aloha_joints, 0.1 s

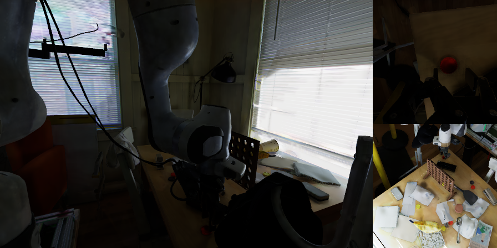R joints -24 20 21 -144 -26 161 30, 451 17 31, 0 0 -100, 15 99 0, 51. Camera 182 -374 431, 43 88 -22, 90 -43 2
[-0.417, 0.356, 0.372, -2.516, -0.453, 2.810, 0.531, 0.58]

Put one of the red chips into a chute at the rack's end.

[-0.406, 0.370, 0.353, -2.512, -0.471, 2.821, 0.544, 0.58]
